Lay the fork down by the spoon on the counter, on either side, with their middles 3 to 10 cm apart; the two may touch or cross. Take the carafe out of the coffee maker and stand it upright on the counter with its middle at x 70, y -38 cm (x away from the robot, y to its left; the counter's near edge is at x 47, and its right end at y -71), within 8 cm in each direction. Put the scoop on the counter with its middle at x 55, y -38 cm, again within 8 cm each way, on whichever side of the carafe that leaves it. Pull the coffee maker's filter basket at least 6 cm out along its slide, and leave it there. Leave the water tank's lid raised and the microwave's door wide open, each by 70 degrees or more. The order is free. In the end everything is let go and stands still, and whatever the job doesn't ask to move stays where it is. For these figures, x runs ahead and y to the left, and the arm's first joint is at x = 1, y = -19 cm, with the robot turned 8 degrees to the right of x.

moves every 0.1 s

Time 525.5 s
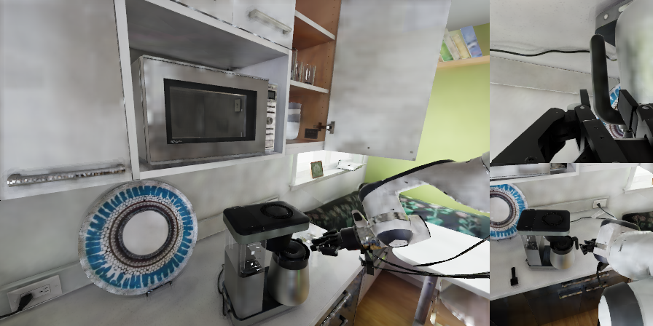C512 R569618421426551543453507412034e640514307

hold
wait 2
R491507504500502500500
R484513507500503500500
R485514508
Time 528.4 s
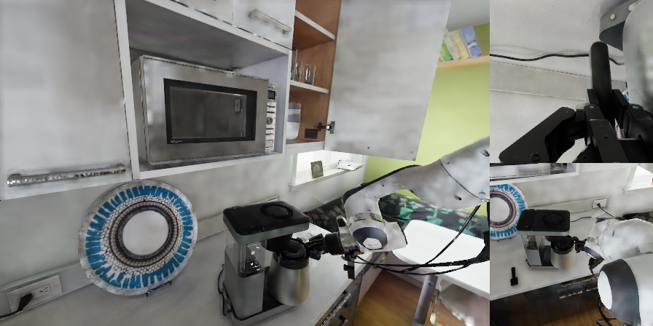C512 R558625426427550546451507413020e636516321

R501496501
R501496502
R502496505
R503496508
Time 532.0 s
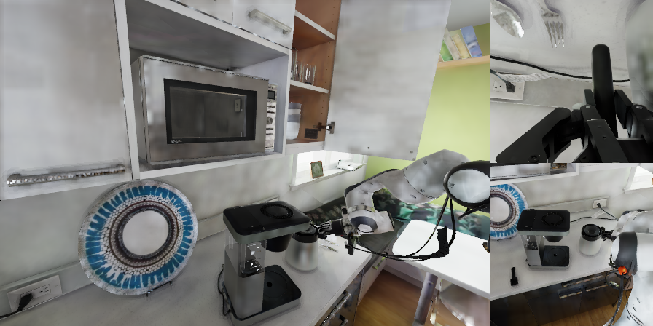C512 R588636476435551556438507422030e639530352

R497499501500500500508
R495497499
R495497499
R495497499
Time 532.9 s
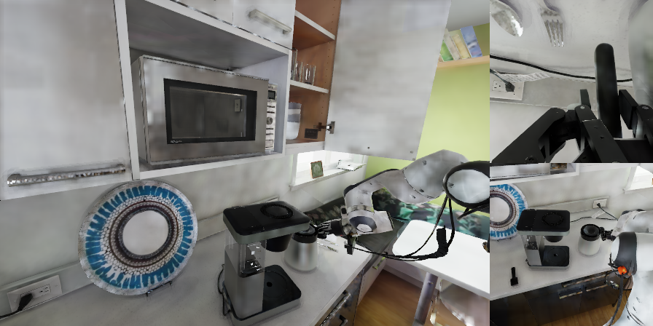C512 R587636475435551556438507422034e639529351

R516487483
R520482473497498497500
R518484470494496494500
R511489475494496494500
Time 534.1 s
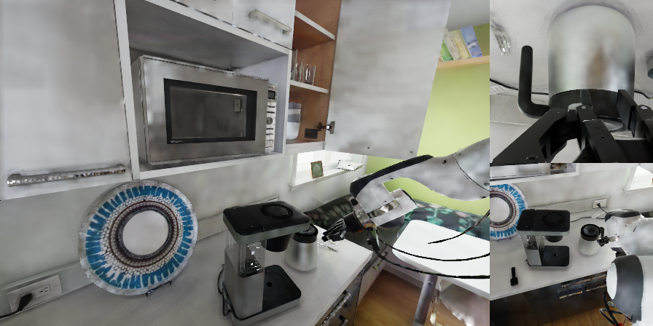C512 R589622441441571539449504414028e641515320

R485493474497499496492
R483492474498499496494
R482492475497500497494
R483492476498501497500
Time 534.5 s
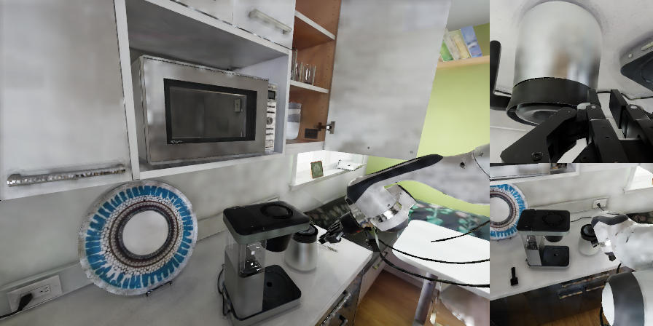C512 R581618430444575535450503414018e641514310

R482491475499501498495
R481492475499501499495
R482492477499501499500
R481491478500503500494
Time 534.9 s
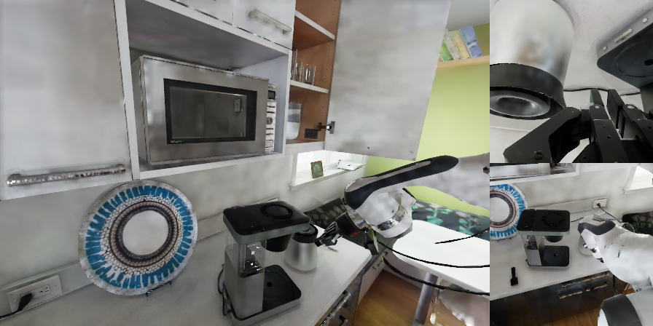C512 R573615421446576535449503414013e641514303

R480491476500504501494
R480491476500503501495
R480490477501504502494
R480490479502505503494
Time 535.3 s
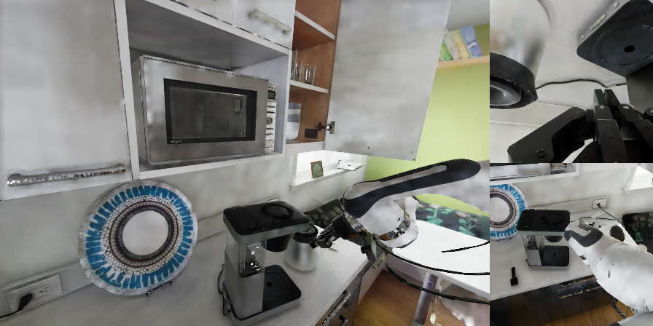C512 R565611412446575538444502417006e642514294

R480491478502505503500
R479490478502505504500
R478489478503506505500
R479490479503506504500
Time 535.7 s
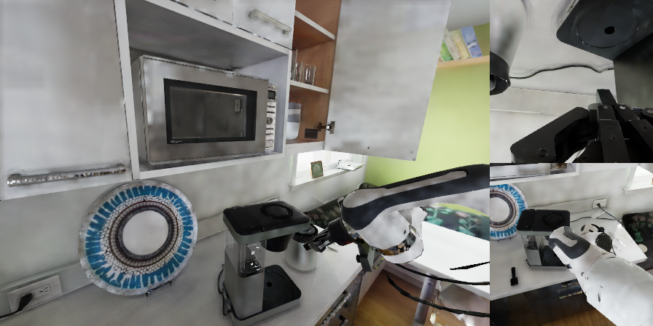C512 R554606401445570546437501422001e644515288

R479491478504507504499
R478489479504508506499
R478489480504507506499
R480490485504506504499
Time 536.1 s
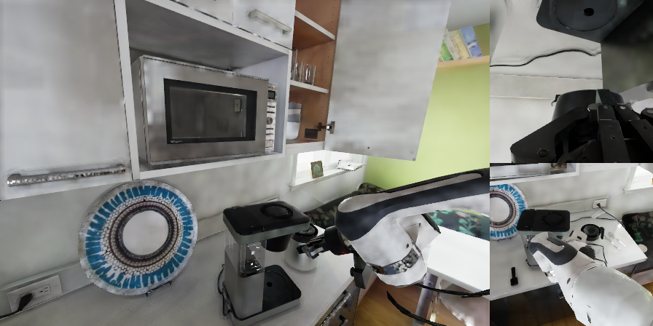C512 R546602392445563554430501428001e644515287

R486494493503505503499
R484496489504505504499e467515460
R483494487505505505499
R485492487504504504499
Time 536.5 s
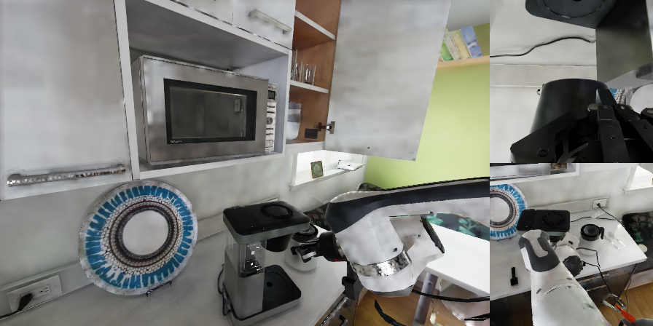C512 R539599387446556562425500434001e632520274

R487494491503504502499
R490496497502504502499
R488496497502503502499
R491497495502502502499
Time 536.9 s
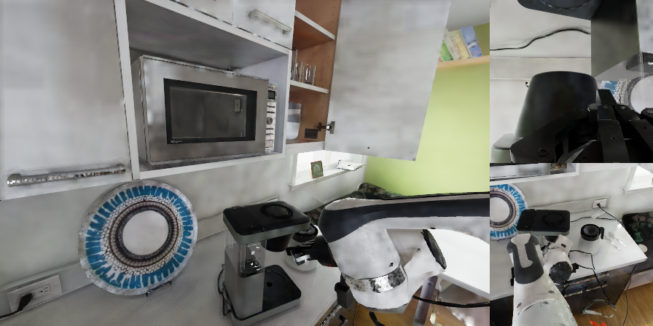C512 R536597384447553566422500438001e628524268

R493498496
R493498499502502501499
R493497498e491508491
R493497497502502502499
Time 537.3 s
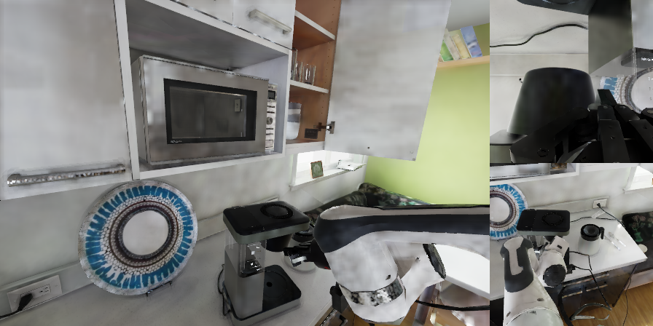C512 R533596383448551569420500440001e625527264

R494499496
R497500500e496501500
R498499503e499495508
R499498503
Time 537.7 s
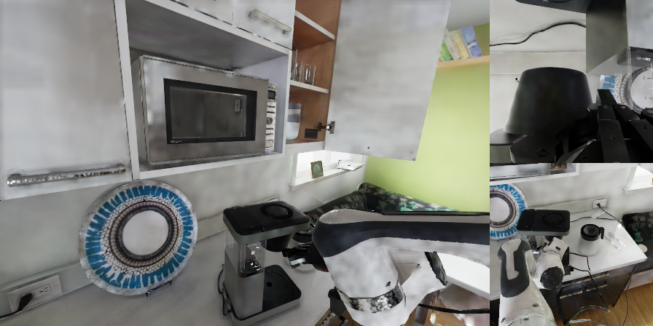C512 R532596382448550569420500440001e623529262

hold
hold
hold
hold
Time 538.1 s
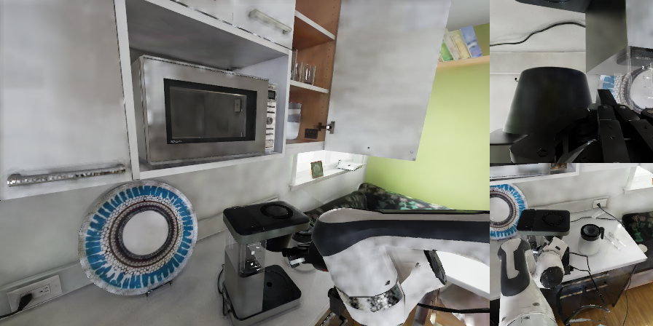C512 R532596382448550569420500440001e623529263

hold
R491507510
R482514520
R479517524
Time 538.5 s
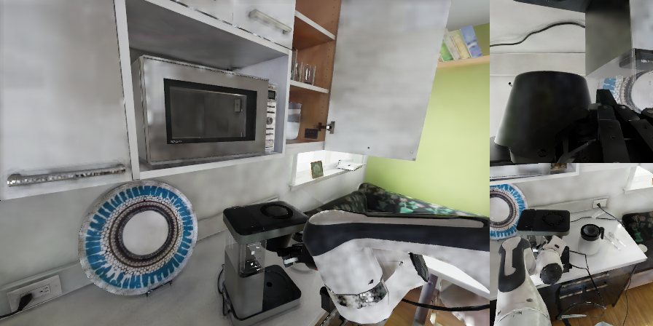C512 R528600387448550569420500440001e616532263

R480516523
R480515520
R487512516
R495507512e484512499
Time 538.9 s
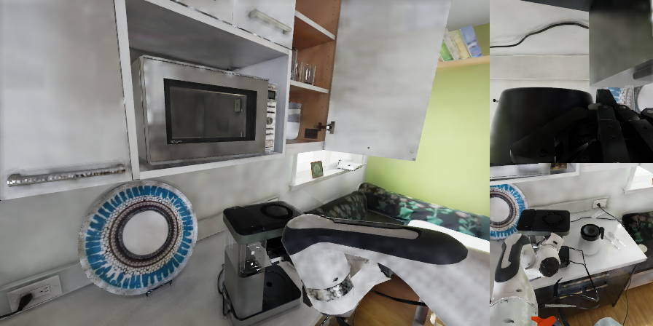C512 R522606395448550569420500440001e604538265

R500503507
R508502508
R516501510
R521498509
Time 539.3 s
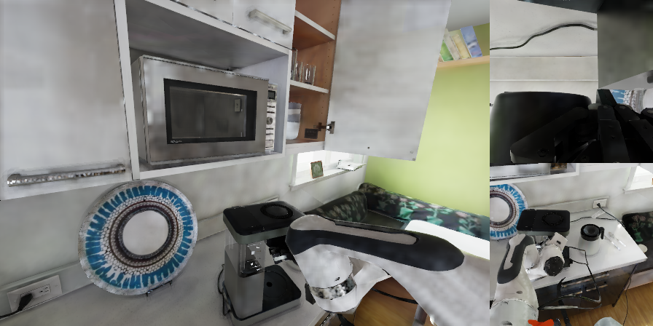C512 R526607398449550569420500440001e603540263

R522498509
R520499508
R517499507
R513498505
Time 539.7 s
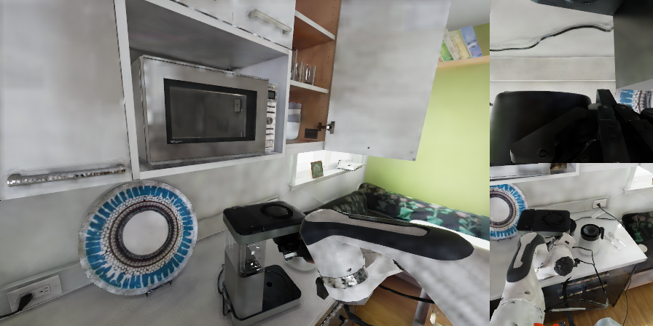C512 R533607401448550569420500440001e604539262

R508498503
R506498502e499504495
R506499503e499505495
R508499504
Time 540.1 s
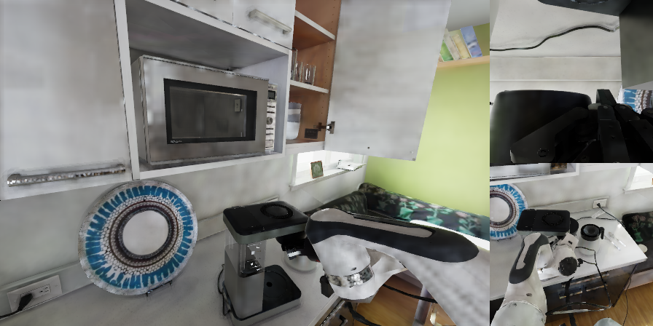C512 R536607402448550569420500440001e604540261

R507499503
R507499503
R507499503
R505499502
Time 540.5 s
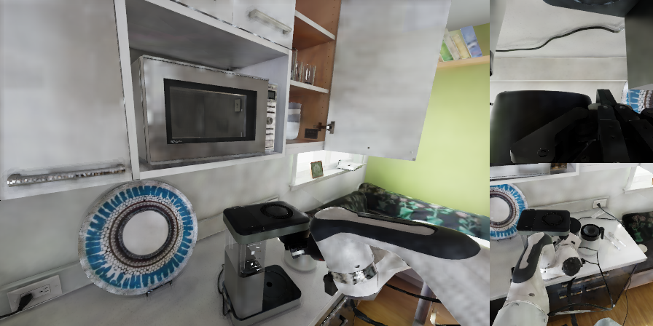C512 R539607403448550569420500440001e605540261

R502499501
hold
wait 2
R505493492500499500499
R510487483499498500499
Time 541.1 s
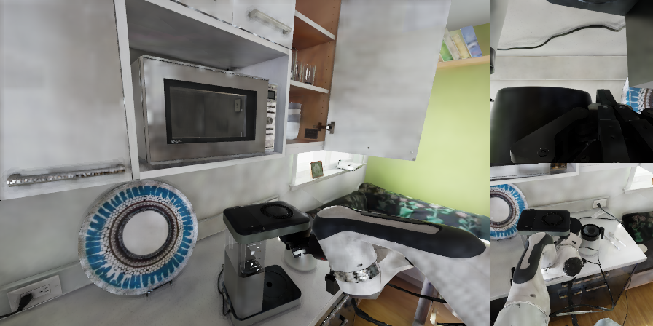C512 R540605402448550569420500440001e608539260

R510485476497491498499
R505488475495484496499
R501488479494482495499
R497487479494483494499
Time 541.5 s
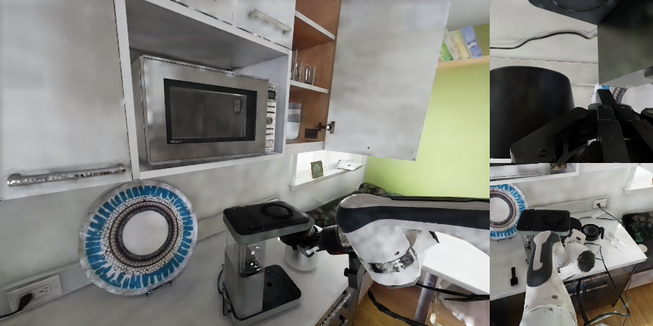C512 R542599393438557554435500424001e624530260

R488483473495484494499
R483481470495484494499e520501490
R479478471496492496499e510509483
R477475473498499497499
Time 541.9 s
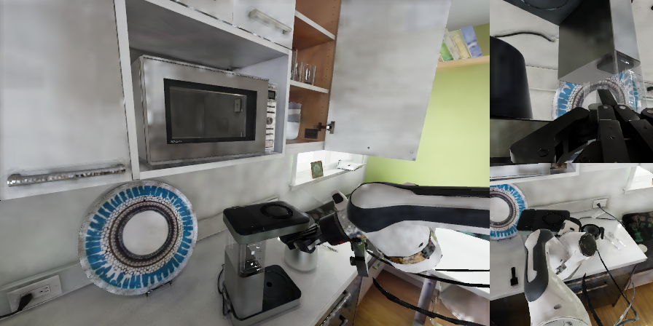C512 R536591383433563539449499414001e632529258

R475476474501509500499
R478479478502515502499
R482484484503518502499
R484486488503518502499
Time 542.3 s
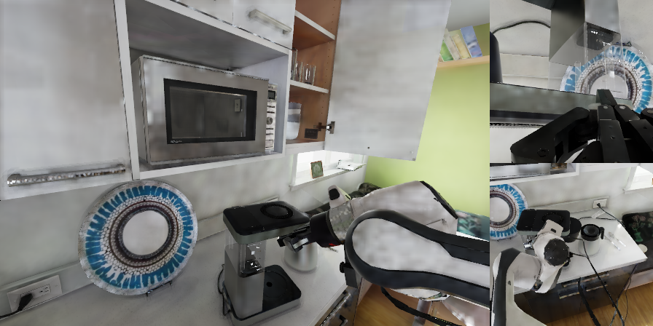C512 R525581372441560554432499426001e630543244

R487488493504519502499
R488489492504519503499
R488491490504518503499
R489490491504518502499
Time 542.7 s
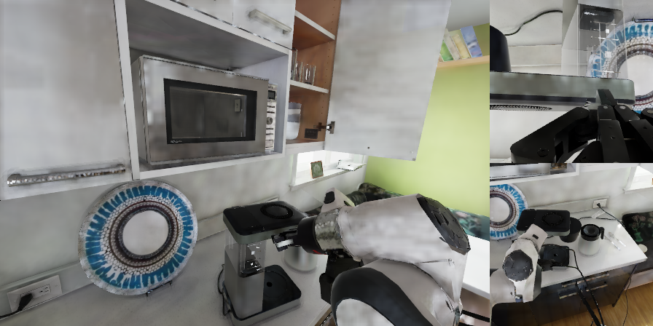C512 R521576368455553571415499447001e621562234

R489489491503517501499
R487488491503516501499
R492493495502509501499
R498498499
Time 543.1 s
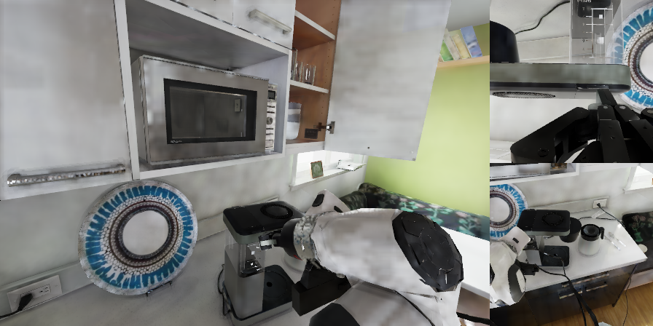C512 R517572365467549580407500462001e614578231

R502501502e504490501
Re504490501
hold
hold
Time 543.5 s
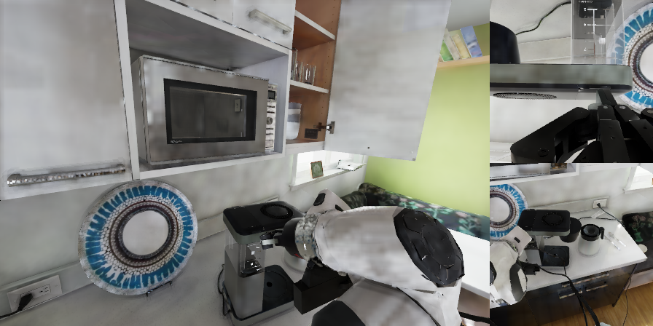C512 R517572366467550580408500462001e615575232

hold
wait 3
R495512508
R490524515
R488528520
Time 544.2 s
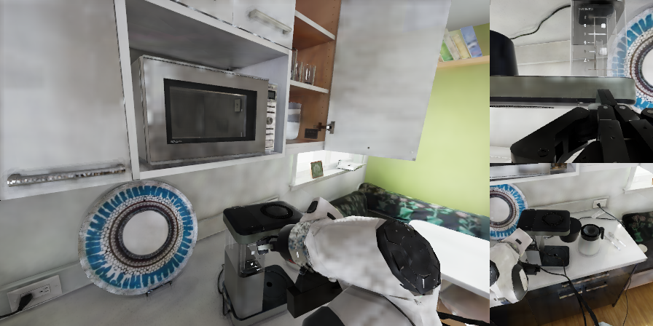C512 R516577368467550580407500462001e613575232

R490517518
R490509514e489488510
R492502512e491485510
R493499512
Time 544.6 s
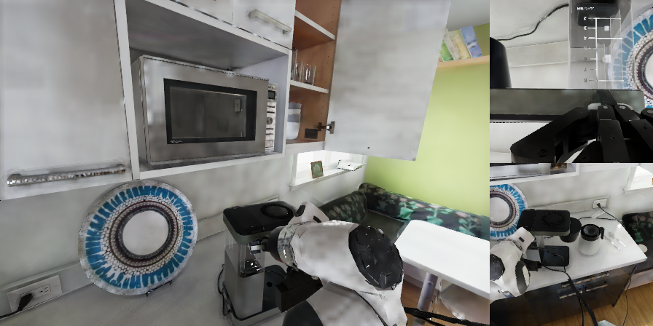C512 R512582376467550580407500462001e607572237

R496494507
R498492502
R500486501
R502481502
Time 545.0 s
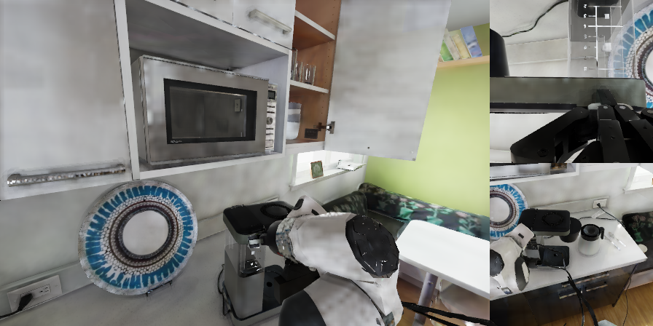C512 R511579377467550580407500462001e606571238

R501479502
R499480501
R495482498
R493482497
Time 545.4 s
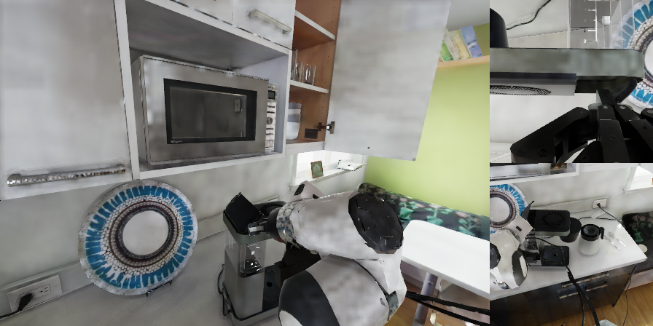C512 R511571377467549580407500462001e606569239

R490484496
R488485496
R486488495
R485489495
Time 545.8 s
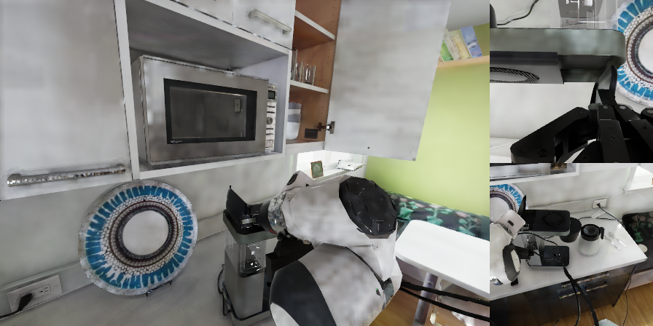C512 R506566375467550580408500462001e604568240

R491494497
R497498499
hold
hold
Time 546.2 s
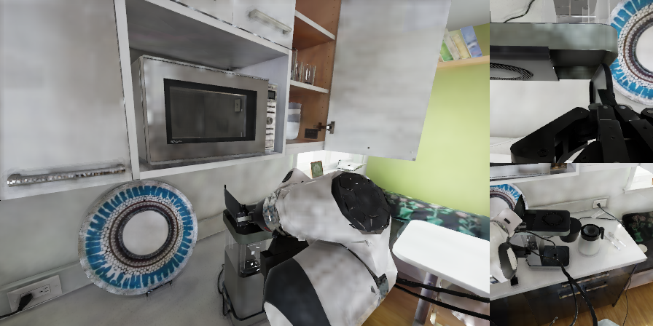C512 R504564374467550580407500462001e603568240

hold
R504505489499499499499
R507510478498499499499
R506521473496497498499
R503529478495496497499
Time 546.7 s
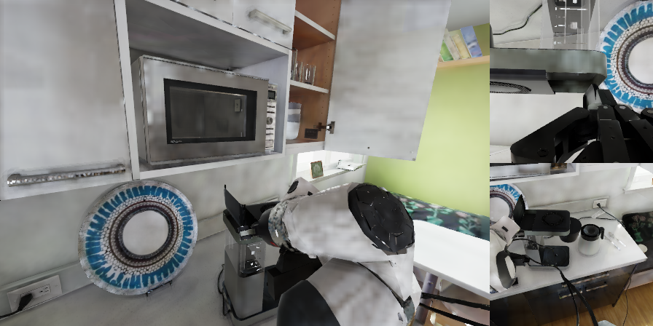C512 R505569367466553578408500460001e608569237

R500523490496497497499
R497523494496497497514
R495529491495496497505
R495531490495496498500
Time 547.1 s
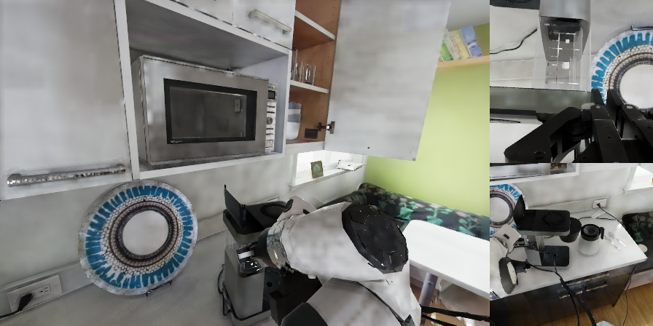C512 R505582362466560572411502455008e611568236

R496528491495496498509
R495531491494495497515
R495529492495496497513
R496528492496496497519
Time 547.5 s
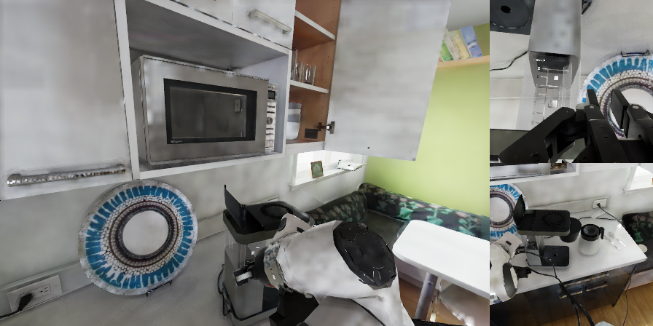C512 R503593359465566566413502451020e612565236

R495532490495496497515
R495530491494496498513
R495528493495496498519
R494531491495496497514
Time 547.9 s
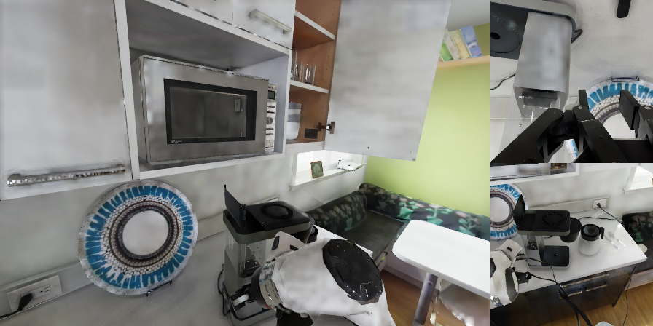C512 R502605355465572559416503446037e612563237

R495529492495496497512
R494528493495496498517e496490508
R494530492494496498514
R494529492495496498512
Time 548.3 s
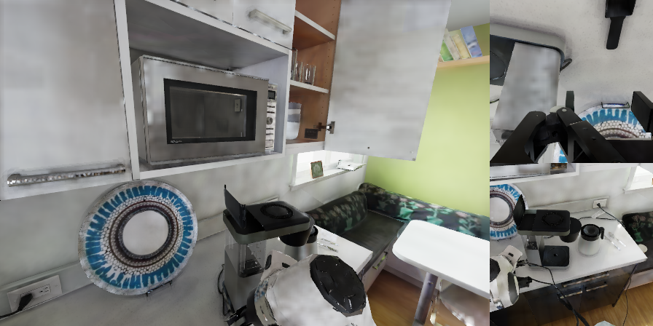C512 R500620351465579551419502441062e610560240

R494529492496496497500
R493531491495496497500
R493528492495496497500
R493527495495496498500
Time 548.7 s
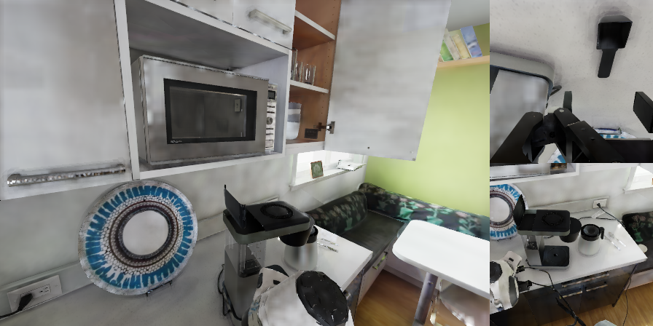C512 R498632347467584544422502437064e607559243

R493527494495496498500
R494526494496497498500
R495517497497498499500
R495513498
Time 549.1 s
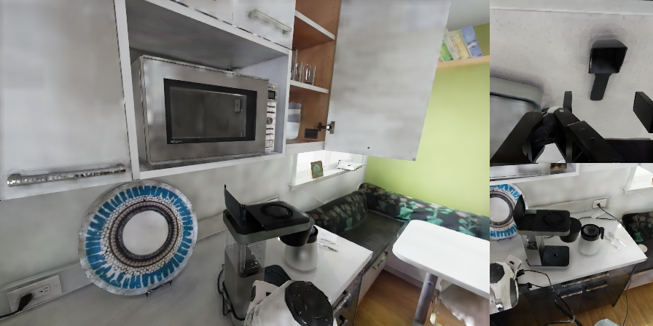C512 R497641345468587538425501434064e603558246

R495511500498498500500
R494512501
R495509501498499500500
R496507501
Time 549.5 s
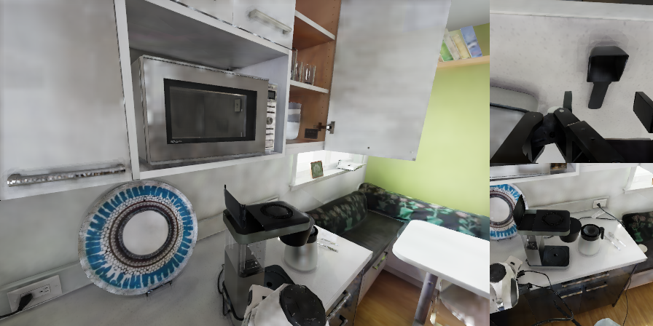C512 R495646346468587536425500433064e600559248

R497506500499499499500
R496507500
R496507501499499500500
R497506501
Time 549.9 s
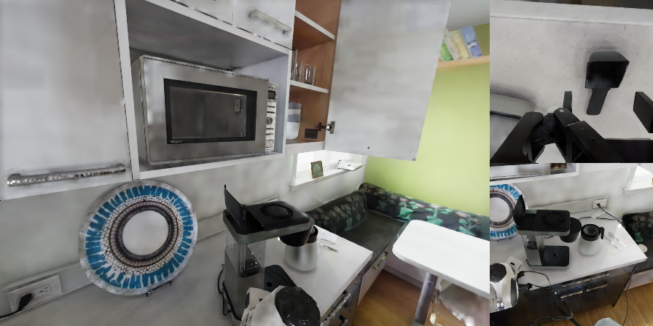C512 R495648345469588535426501433064e599559249

R498502501
hold
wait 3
R497508500
R495514500499499500500
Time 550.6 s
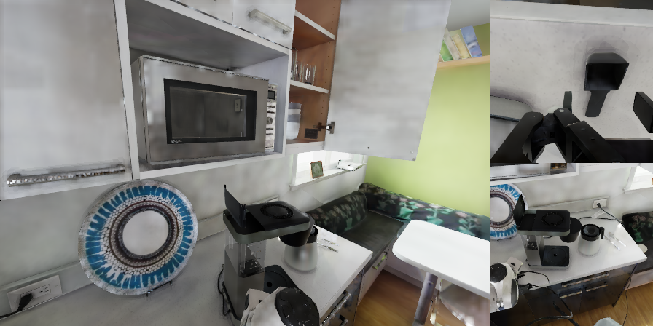C512 R494649345468588535426500432064e598559249

R495517501
R496509502
R498506501
R499507500
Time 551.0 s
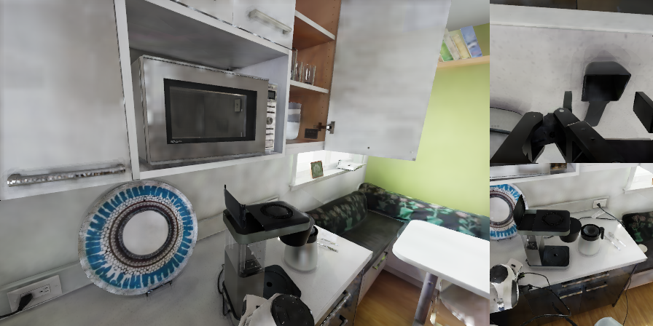C512 R493654346468588534427499432064e596561250

R499509501
R499509501
R498508501
R499508501
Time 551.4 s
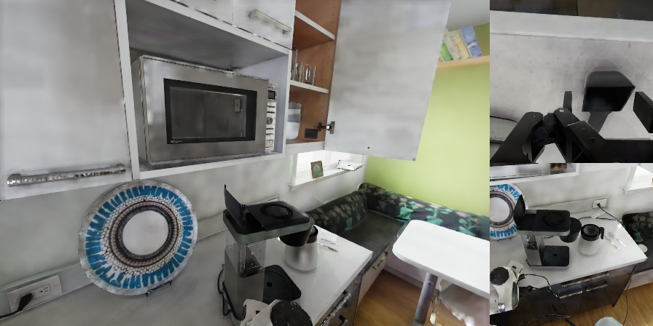C512 R493658346468588534427499432064e595562251

R499505501501499500460
R499503501501499500460
R499501500500500500460
R500501500500500500460
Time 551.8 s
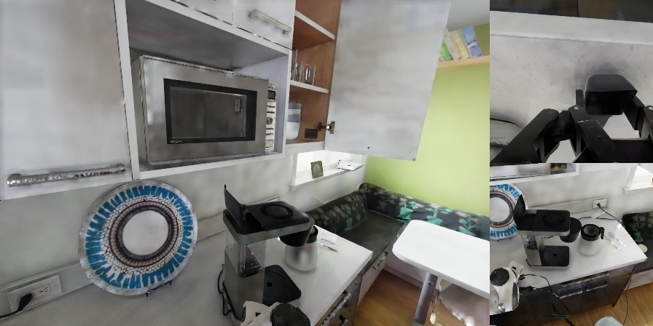C512 R493658346468588534427500431042e594563251

R500501501500500500460
R500501501500500500460
R500501501500500500460
R500501500500500500460
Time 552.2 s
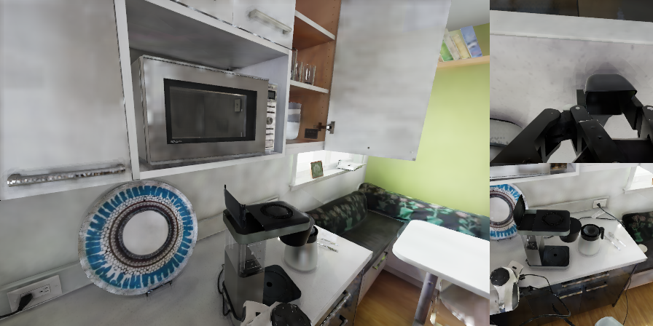C512 R493658346467588534427500431041e595562250

hold
R504488499500501500490
R509476498500502500490
R524469495500506499490
R537473491499509499490
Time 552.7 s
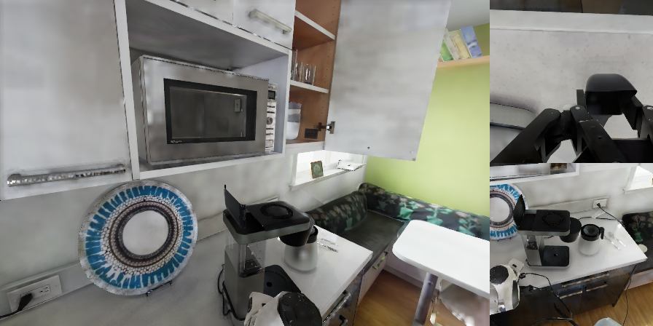C512 R498650345469588536423500436041e600560247

R542483492500509499490
R539489493500508500490
R533493496500507500490
R533494501500508500490
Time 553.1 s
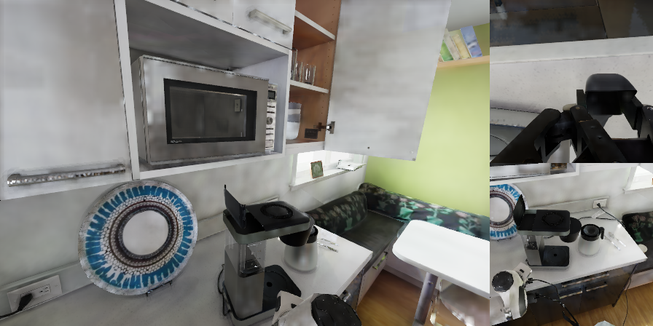C512 R513646343474588539416499445041e611557241

R535495504500508500490
R534495506500507499490
R532495508500507499490
R532495512500508500490
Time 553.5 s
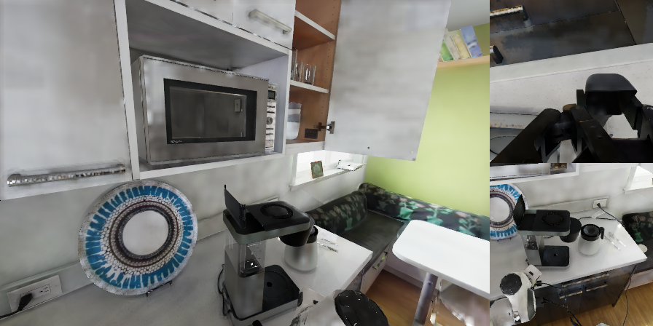C512 R524645346478588541412500453041e617557238

R532497514500508500490
R530498514500507500490
R529497515500507500490
R529498517500507499490
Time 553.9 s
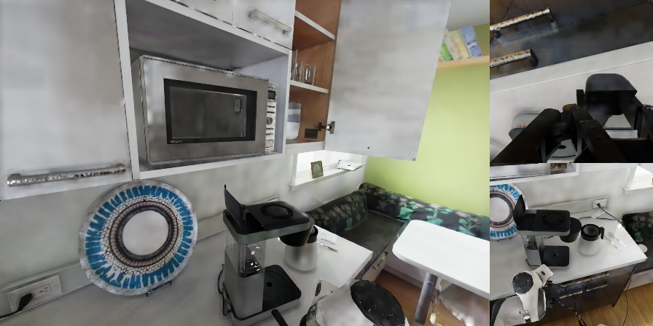C512 R538644354483588544407500465041e620557237

R528498518499507499490
R527497519499508500490
R527498520500508500490
R526499520500507499490
